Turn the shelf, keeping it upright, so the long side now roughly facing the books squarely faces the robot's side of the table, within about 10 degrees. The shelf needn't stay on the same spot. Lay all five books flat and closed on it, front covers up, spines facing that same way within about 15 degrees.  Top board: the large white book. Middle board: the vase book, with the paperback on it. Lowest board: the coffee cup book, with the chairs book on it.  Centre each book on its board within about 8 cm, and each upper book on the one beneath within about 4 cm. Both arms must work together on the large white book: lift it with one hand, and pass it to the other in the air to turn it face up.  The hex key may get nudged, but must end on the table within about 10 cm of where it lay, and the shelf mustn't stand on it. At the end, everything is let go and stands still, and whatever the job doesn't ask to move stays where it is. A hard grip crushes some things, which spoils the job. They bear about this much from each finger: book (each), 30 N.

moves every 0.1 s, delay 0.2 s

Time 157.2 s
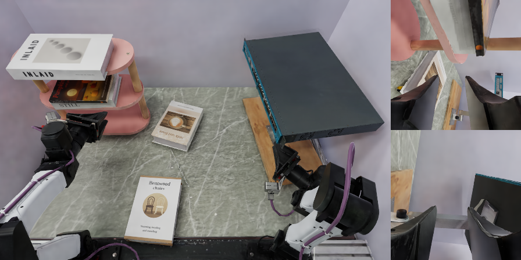C555 R568676352431503573481403486039 L421659371509527596526406524036

L526517493488507519506
L525524493485507520506
L520524493487506518505
L525527493486507519505
L524530492485507522500
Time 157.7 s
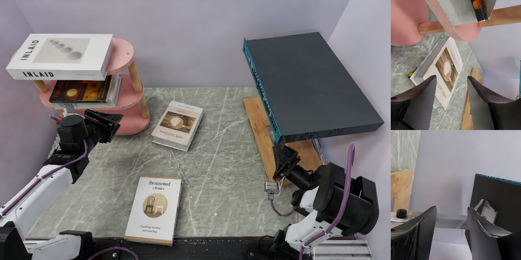C555 R568676352431503573481403486039 L433660370513536592543414528041

L519525493487505518500
L523523493487507520500
L521525492487507522500
L516521494489506519500
L522523492489508521507
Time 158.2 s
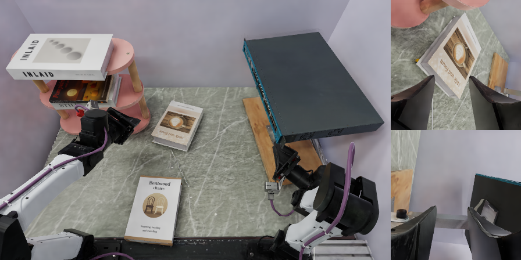C555 R568676352431503573481403486039 L446666369514550585562429532046

L520525491488507523507
L527525491488509527508
L533526490488511529500
L528528489489510531506
L523528489490509532500
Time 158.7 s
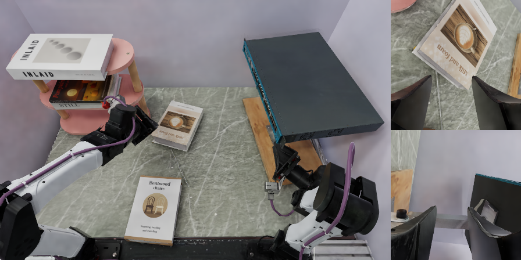C555 R568676352431503573481403486039 L463671368514561578580447527055

L520528489491509533507
L518527489492508534500
L516525488493508535507
L514524488494508535500
L510523488495508536506
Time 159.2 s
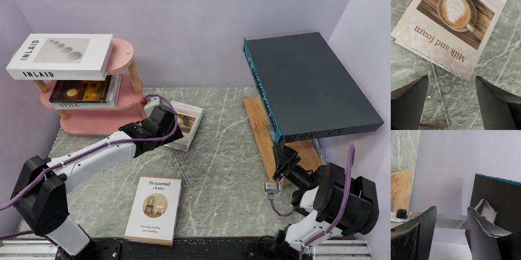C555 R568676352431503573481403486039 L479678366504568573595475517064

L506522489496508536500
L503521490497507537506
L501520490497507537500
L499518491498507538506
L496516491499507538500
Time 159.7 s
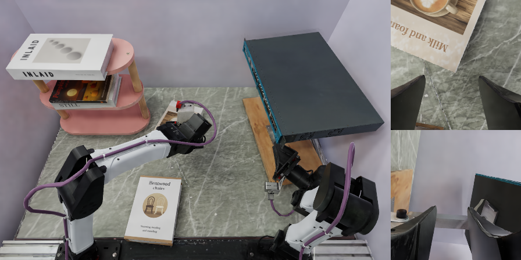C555 R568676352431503573481403486039 L492685364491568572600507506072

L493514492499507539506
L491512493499507539500
L489509494500507539505
L486507495500507540500
L484505496500507540500
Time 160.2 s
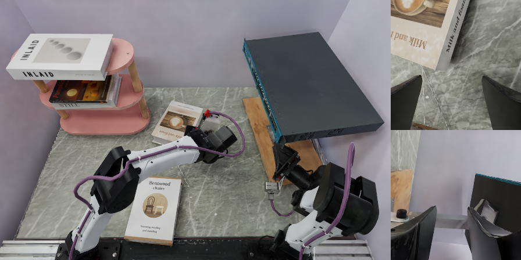C555 R568676352431503573481403486039 L499691362478562575592538496079

L483503497500507540500
L481502499500506541500
L480500499499506541500
L480498501499506541500
L479497501498506541500
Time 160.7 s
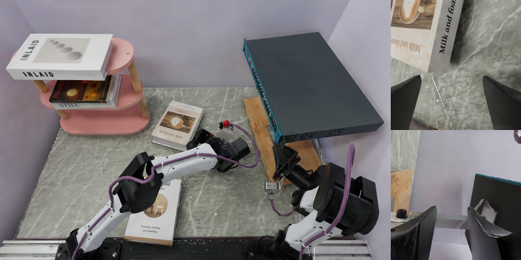C555 R568676352431503573481403486039 L501695363465551579574566490081

L477495502498506542500
L477493504497505542500
L476491504496505542500
L476489504496505541500
L476487502496504537500
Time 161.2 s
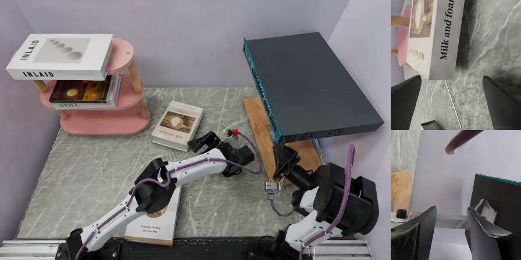C555 R568676352431503573481403486039 L500698365456539581552585487081

L480488502497503529500
L485490503498502522500
L486491503498501517500
L487492502498500515500
L487492502499500514500
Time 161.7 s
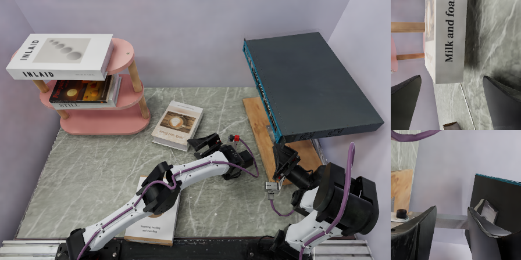C555 R568676352431503573481403486039 L497698366452530582530594483081

L486493501499500514500
L485494500498500514500
L485494500498500513500
L487495499498500512500
L489498499498500510500
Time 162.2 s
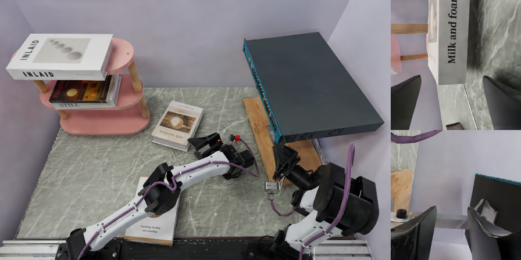C555 R568676352431503573481403486039 L497697366451528582526595484081

L492498500498500507500
L495500500499500504500
L497502500
hold
L502499500
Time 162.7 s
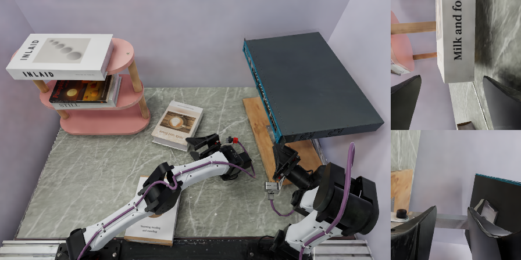C555 R568676352431503573481403486039 L494697366448524582516597482081

L503496501501500496500
L503496501501500496500
L503496501501500496500
L502495501501500497500
L502495500
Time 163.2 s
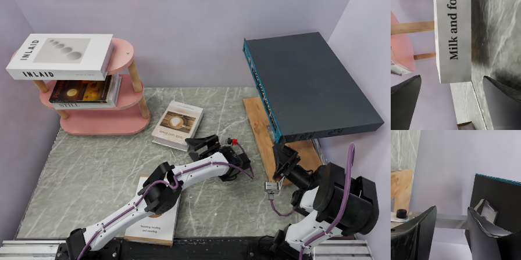C555 R568676352431503573481403486039 L494698366448524582515597481081

L501494500
L501494500
L501494500
L501495500
L500497500
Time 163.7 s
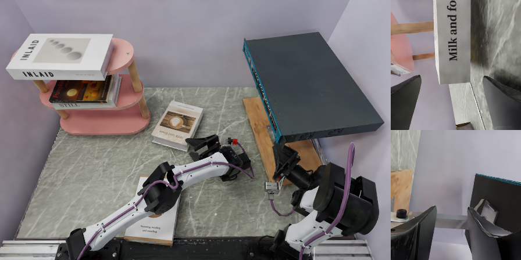C555 R568676352431503573481403486039 L494697366449524582517597482081

hold
hold
hold
L500503499
L500503499
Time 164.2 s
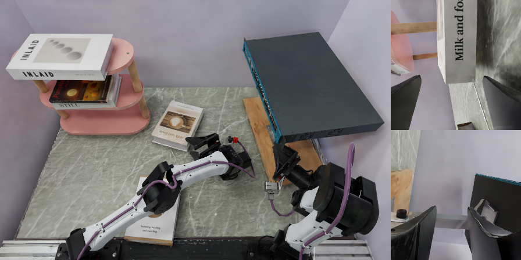C555 R568676352431503573481403486039 L494696366449524583518597483081

L501504503500500499500
L502505507500500498500
L500506512
L496506517501500498500
L492506519
L492503520
L497499517503501496500
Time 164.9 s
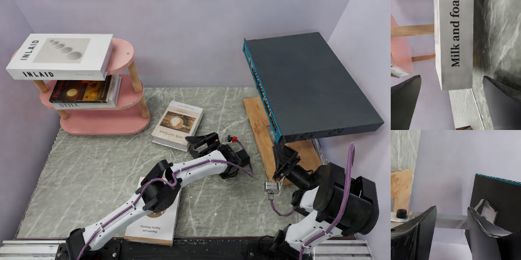C555 R568676352431503573481403486039 L492698369448524582516597481081

L499498515503501496500
L500500511502501497500
L500501510
L497502510
L495502508500500499500
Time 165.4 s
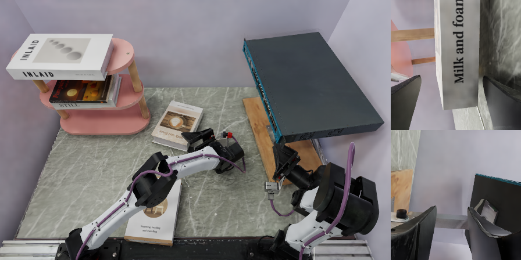C555 R568676352431503573481403486039 L490698373449524582517597482081

L494501506500499500500
L496500505
L499501503500500499493
L500500502500500499493
L501501501501500499486
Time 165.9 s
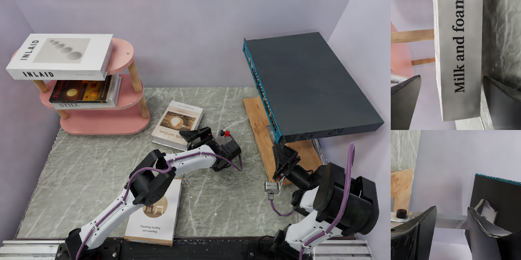C555 R568676352431503573481403486039 L487699375448524582516597481080

L501500501501500498486
L501500501501500498486
L501500501501500498486
L501499501501500499486
L500498501501500499486
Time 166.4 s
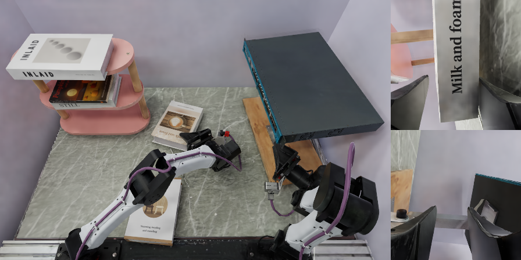C555 R568676352431503573481403486039 L487699375448525582517597481057

L500498500500500500486
L500498500500500500486
L500500500500500500486
L500502500500500501486
L500503500499500500486
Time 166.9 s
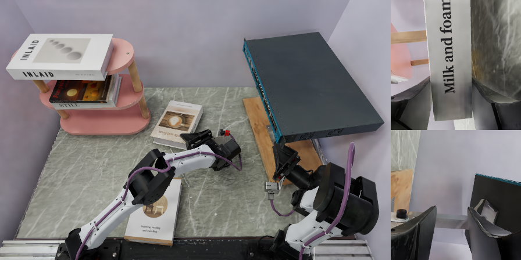C555 R568676352431503573481403486039 L487698376449524582517597482044

L500503500499500500493
L500504500499500500493
L500503500499500500493
L500503500
L500503500
